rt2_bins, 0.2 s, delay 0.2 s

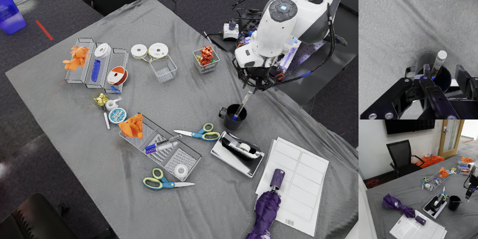R 414 131 201, -2 2 -100, -22 97 2, 40. Camera 955 340 950, -30 -34 -89, -75 66 0

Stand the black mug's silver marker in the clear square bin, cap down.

0 128 128 127 128 128 128 139
